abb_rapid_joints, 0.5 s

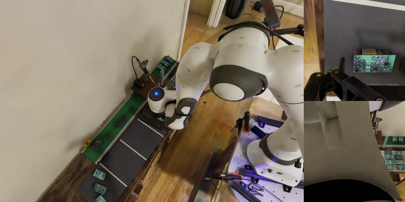R joints 11 48 -8 -122 -22 169 115, 511 12 24, 0 -17 -98, 100 4 -1, 86. Camera 311 430 993, 27 -43 -86, -85 -53 0
MoveAbsJ [11.0,47.7,-8.1,-122.2,-21.5,169.3,114.7], vmax, fine, tool0;
g_MoveTo 86.2;

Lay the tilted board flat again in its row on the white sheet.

MoveAbsJ [11.0,47.0,-8.1,-122.8,-21.6,169.3,114.6], vmax, fine, tool0;
g_MoveTo 21.3;
